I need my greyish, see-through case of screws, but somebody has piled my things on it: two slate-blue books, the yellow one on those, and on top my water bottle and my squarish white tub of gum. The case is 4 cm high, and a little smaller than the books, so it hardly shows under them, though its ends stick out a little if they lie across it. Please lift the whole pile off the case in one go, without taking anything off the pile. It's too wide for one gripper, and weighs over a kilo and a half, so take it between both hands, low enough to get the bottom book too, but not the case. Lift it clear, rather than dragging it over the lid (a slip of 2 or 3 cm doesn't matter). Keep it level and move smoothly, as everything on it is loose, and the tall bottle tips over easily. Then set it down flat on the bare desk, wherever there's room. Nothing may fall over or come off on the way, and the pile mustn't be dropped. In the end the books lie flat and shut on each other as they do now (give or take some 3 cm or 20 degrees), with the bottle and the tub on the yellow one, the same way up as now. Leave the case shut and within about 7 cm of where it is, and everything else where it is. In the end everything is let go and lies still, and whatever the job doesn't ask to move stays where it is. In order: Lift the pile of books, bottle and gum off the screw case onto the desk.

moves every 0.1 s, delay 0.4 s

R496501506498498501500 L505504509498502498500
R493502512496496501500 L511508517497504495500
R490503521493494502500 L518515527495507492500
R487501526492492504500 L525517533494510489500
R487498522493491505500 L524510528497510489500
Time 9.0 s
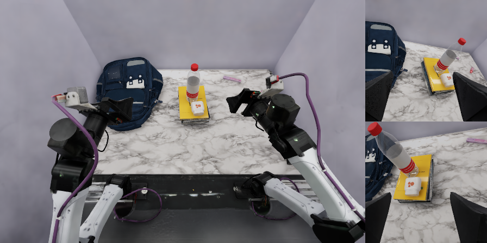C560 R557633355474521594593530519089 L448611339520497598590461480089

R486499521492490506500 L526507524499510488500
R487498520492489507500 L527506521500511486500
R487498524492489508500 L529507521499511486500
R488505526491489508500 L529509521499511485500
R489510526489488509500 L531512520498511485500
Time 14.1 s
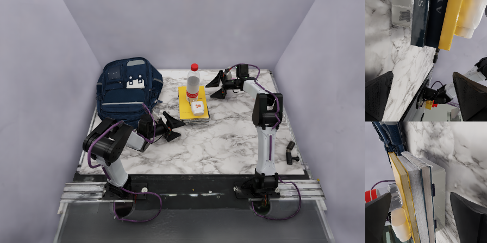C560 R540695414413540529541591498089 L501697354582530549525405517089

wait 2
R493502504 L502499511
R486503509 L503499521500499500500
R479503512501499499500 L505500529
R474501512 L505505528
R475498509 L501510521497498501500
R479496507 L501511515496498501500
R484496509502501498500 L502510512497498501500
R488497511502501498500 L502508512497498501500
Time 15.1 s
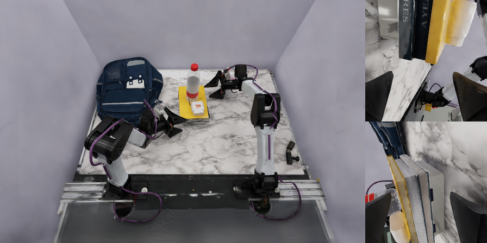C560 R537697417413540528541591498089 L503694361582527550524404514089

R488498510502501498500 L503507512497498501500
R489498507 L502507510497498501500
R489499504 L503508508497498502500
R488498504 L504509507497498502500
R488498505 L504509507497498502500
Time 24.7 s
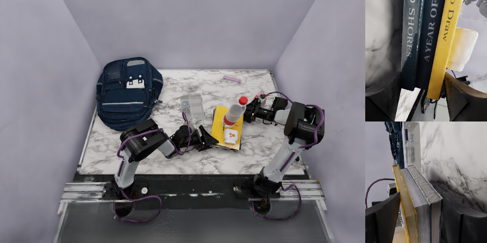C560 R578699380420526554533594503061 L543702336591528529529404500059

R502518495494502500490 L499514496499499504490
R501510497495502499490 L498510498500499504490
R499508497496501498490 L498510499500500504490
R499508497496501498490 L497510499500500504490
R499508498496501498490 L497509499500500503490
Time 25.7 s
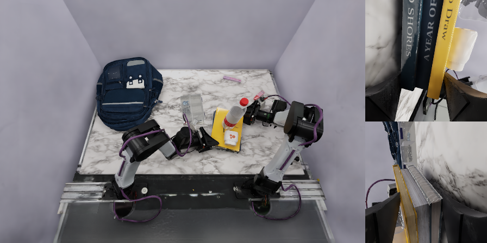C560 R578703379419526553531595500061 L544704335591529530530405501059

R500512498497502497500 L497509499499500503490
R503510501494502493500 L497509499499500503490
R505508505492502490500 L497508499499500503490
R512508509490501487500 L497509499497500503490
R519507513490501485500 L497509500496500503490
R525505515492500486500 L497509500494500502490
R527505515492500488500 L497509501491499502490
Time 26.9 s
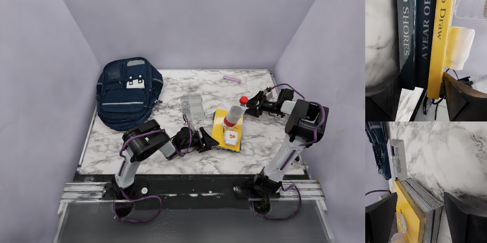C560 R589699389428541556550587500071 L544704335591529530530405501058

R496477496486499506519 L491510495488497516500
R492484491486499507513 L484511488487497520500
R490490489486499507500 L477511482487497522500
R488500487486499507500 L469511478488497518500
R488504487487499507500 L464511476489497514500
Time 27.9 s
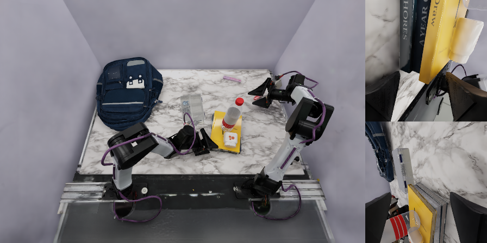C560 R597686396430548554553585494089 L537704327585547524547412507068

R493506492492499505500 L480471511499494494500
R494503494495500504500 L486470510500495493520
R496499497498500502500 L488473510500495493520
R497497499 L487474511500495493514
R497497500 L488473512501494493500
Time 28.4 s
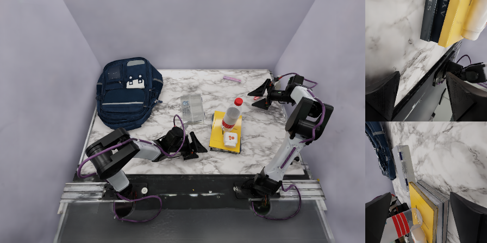C560 R596688394429549550550586488089 L524701323583551522550414509068

R497497500 L489473512501494493500
R497497500 L491476511500494493500
R497497500 L491477511500494493500
R498498500 L491477511500494493500
R499498499 L491477511501494493500
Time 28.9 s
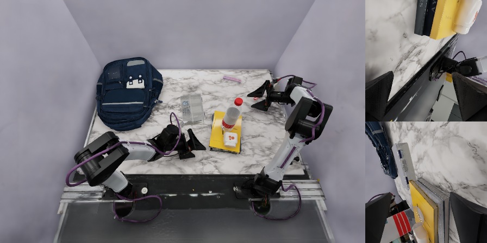C560 R595689393428549549549586486089 L522697323584549521549413509088

R500497500 L493477511501494493500
R500497500 L494480511501494494500
R500495501 L495483511500494494500
R501496501 L495484512500494495500
R501496501 L495484512500494494500
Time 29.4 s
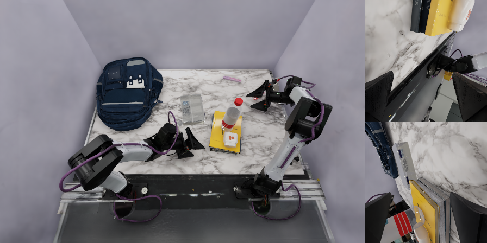C560 R594689393428549548549586485089 L520694323586547521546412509088

R501496500 L495483512500494494500
R501496500 L497484510500495495500
R501497500 L500487507500496495500
L502492504500498497500
L501497503
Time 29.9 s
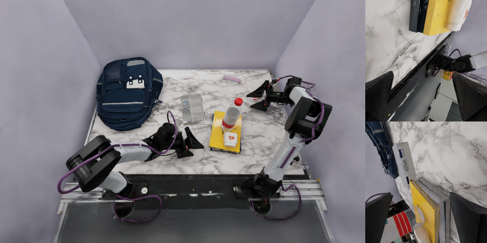C560 R594689393428549549549586486089 L519693324586547522546412509088

L501499502
hold
hold
hold
hold
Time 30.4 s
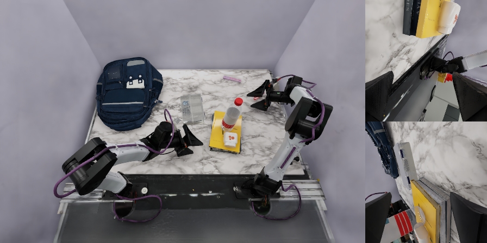C560 R594688393428548549549586487089 L519690325586543525542410511088

L500502500
hold
hold
hold
hold
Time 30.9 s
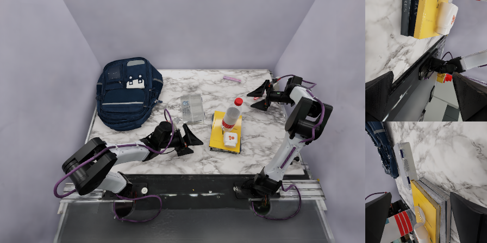C560 R594688393428548549549586487089 L519689326587542526541409510088

hold
hold
hold
hold
hold
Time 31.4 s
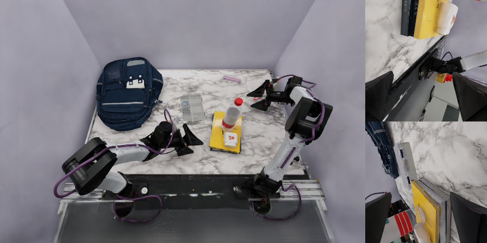C560 R594688393428548549549586487089 L519689326587542526541409510088

hold
hold
hold
hold
hold
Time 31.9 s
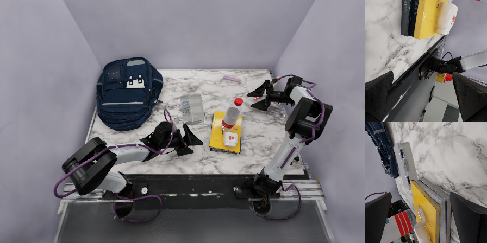C560 R594688393428548549549586487089 L519689326587542526541409510088

done
